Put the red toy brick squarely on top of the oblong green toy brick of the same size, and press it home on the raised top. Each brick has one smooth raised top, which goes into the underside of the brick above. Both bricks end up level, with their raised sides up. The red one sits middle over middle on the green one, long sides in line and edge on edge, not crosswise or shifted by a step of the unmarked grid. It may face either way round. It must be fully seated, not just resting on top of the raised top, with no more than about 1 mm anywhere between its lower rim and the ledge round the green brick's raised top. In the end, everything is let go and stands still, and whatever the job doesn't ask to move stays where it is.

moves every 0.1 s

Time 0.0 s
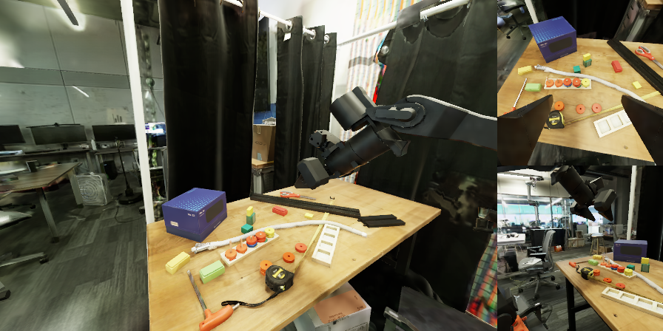C515 R538544363450563560578502562087

R499501504
R495504514500499499500
R490509528499498499500
R485516543499497498500
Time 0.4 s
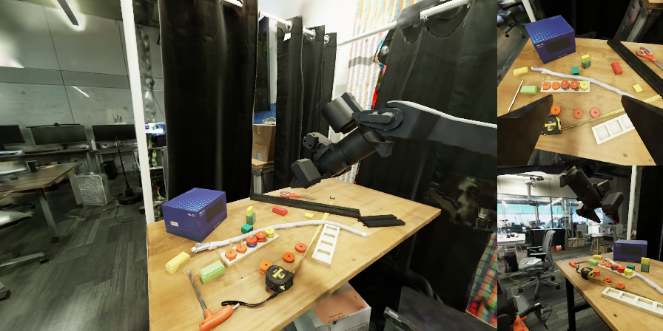C515 R536547371450564559577502563087

R485523556499496498500
R487531565499495498500
R492539572499495498500
R498546574499495498500
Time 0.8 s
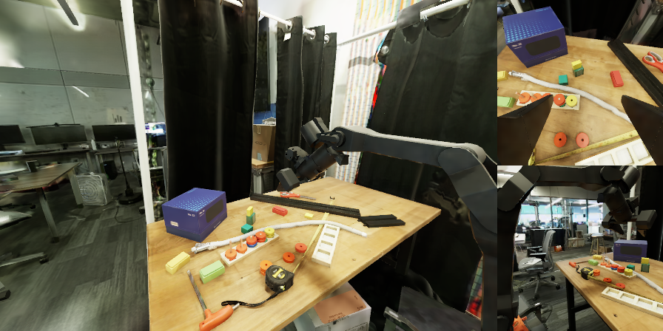C515 R532561397449567554573501568087

R505553573499495499500
R511556569500495500500
R516558562500495500500
R518554553500496500500
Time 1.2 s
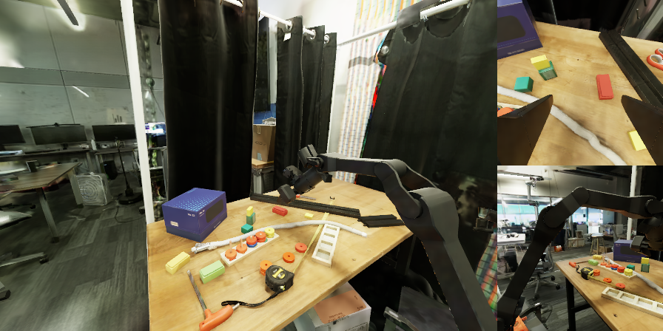C515 R537585423446568550569502572087

R518548541500497501500
R515537529
R510523517500498500500
R503508507
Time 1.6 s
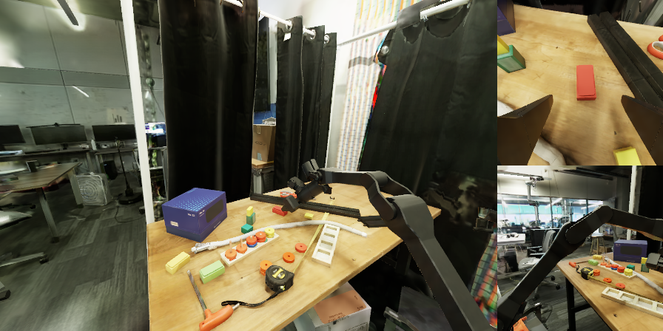C515 R542598433444568548567502574087

hold
hold
hold
hold
R496504503501500501464
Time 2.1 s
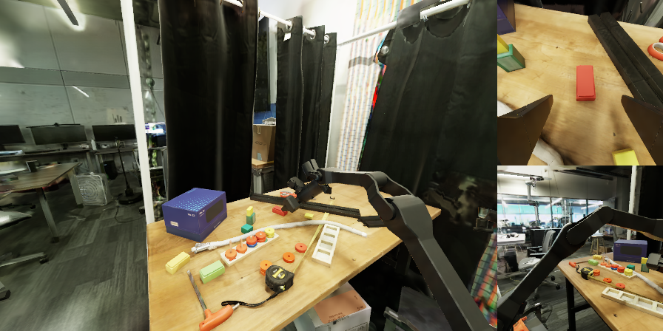C515 R542598434444567548567502575079

R494507506501500501464
R491510507500499501478
R495506505
R494505505501500500506
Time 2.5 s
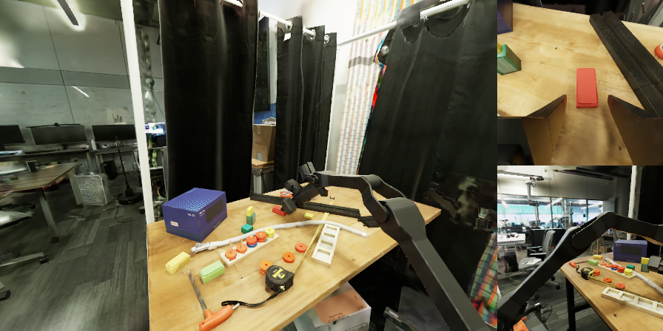C515 R539601436443566548566502575050

R493507506
R492509508
R495506504
R496505505500499501500
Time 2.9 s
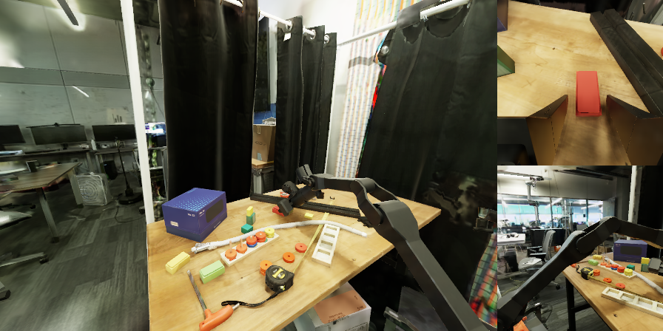C515 R536604438443566549566502575048

R494508506
R494508506
R494507504
R494505505
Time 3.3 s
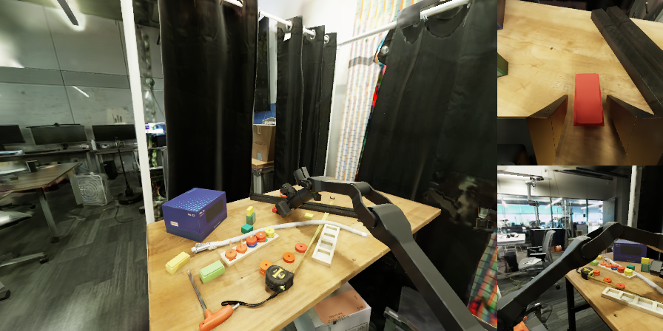C515 R534607440442566548565502576048

R496504504
R497503503
R499501502500500500460
R499501500500500500460
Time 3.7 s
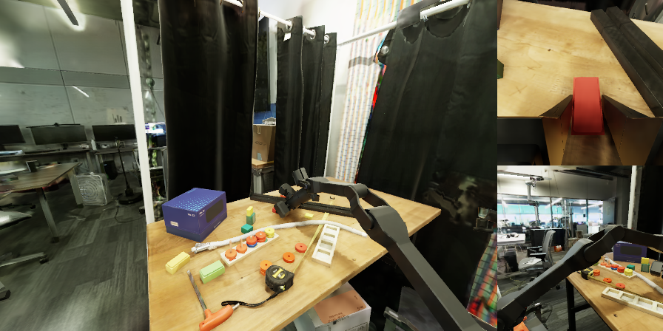C515 R533608442442565548565502576031

R500501499500500499465
R500501500500500499474
R500502500499500500474
R499502499500500500474
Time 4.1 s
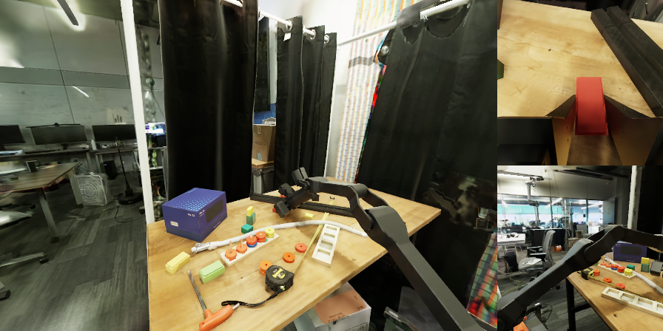C515 R533608442442566548565502576027

R501493498
R502487497
R504472492
R505459488
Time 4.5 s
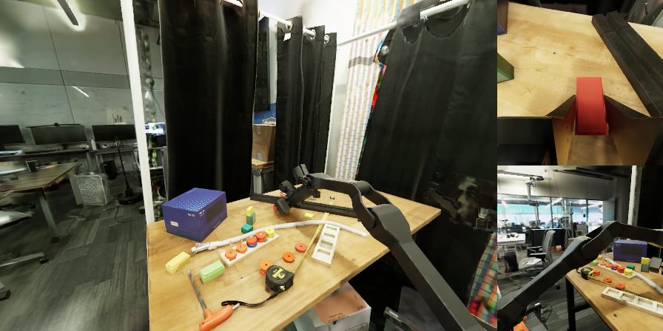C515 R534602439443566548566502575027

R503453477
R501451469
R500471479
R500489493
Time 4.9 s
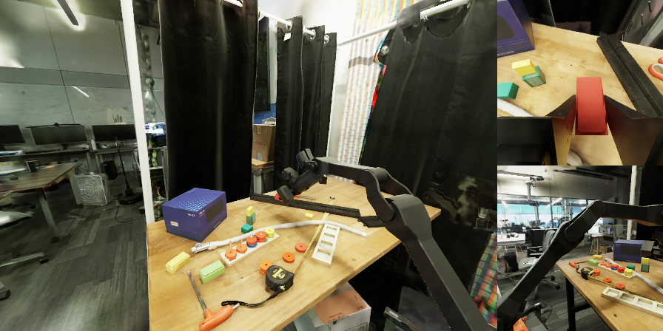C515 R534586431442565549565501576027

hold
hold
hold
hold
R494499496500499500490
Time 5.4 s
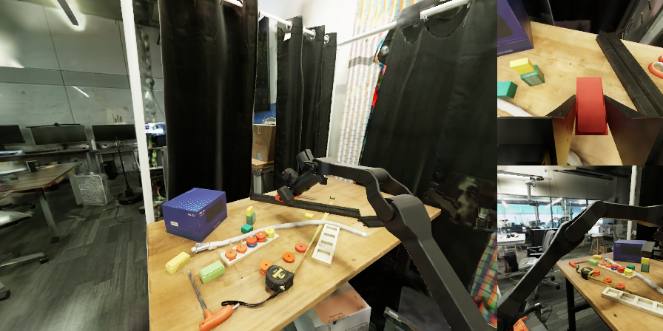C515 R535587431442566548565502576027

R478497483500495500490
R460495464500490500490
R444494445500485500490
R436494428500481500490
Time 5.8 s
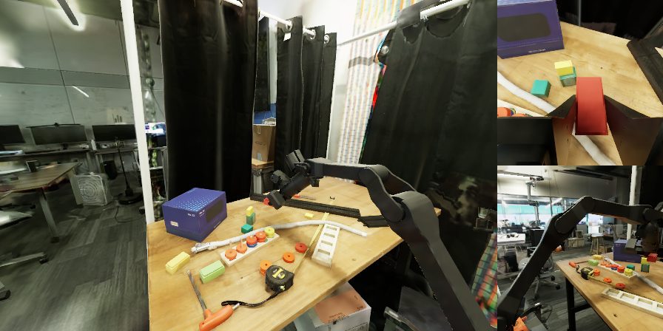C515 R518586414436566539553502585027

R436496414500479500490
R441498403500477500490
R451501398500477500490
R464504400500478501490
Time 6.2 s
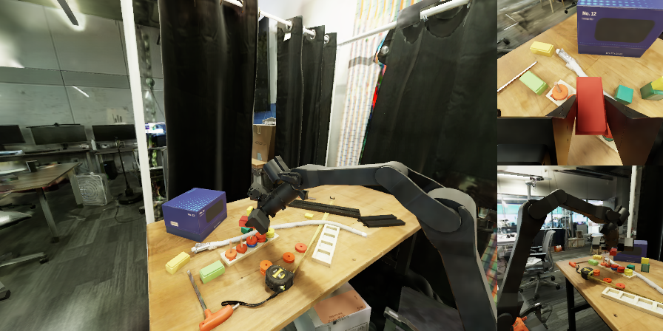C515 R496585374427566517525502597027

R476506407500480500490
R486507420500483500490
R493506439500487500490
R497504464500492501490
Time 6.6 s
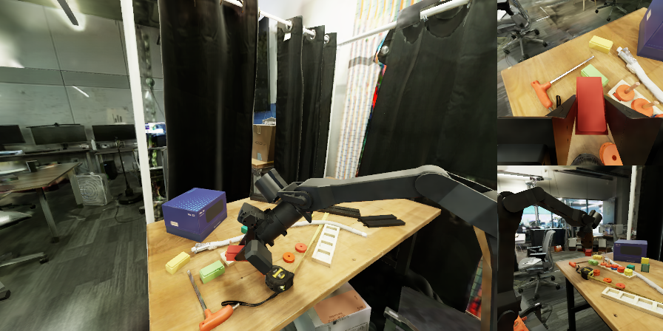C515 R491587344425566501503503600027

R499501486500497500490
R500499497
hold
hold
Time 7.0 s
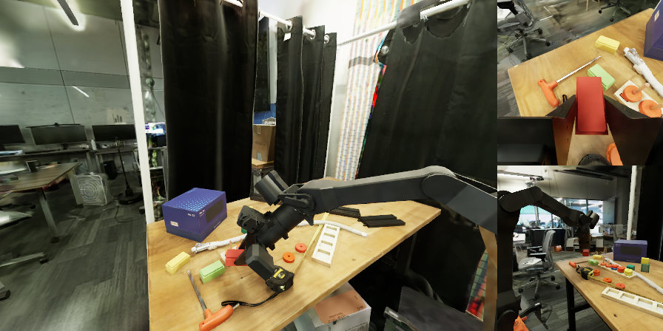C515 R492587342425566500502502600027

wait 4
R498506502
R496511502
R496515503
R496516502
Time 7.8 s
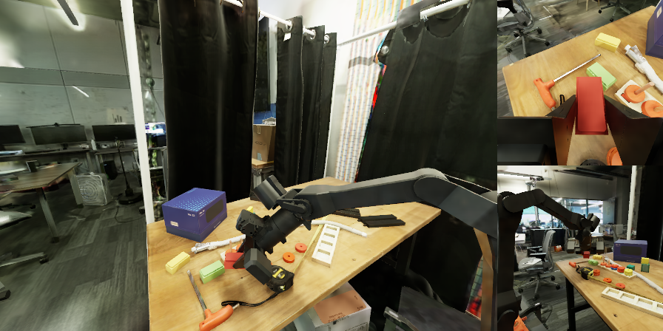C515 R490591343425566500502502600027

R495514502
R495515502
R496513502
R497514502
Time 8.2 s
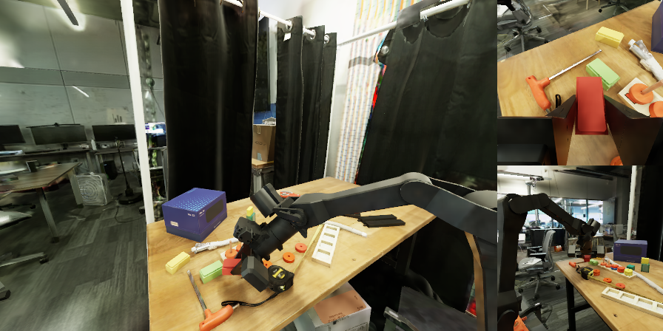C515 R489596344425566500502502600027

R497514502
R497515502
R497515502
R497515502
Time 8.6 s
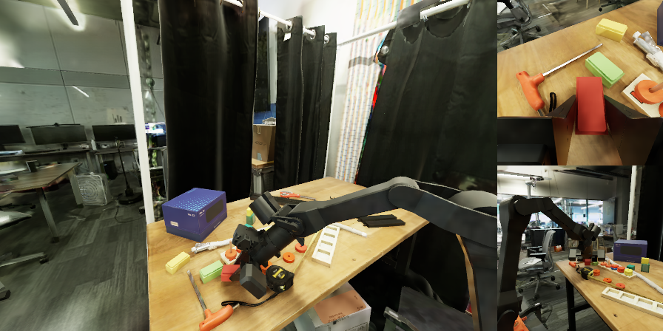C515 R488601344425566500502502600027

R498515501
R499512501
R499510500
R500507500
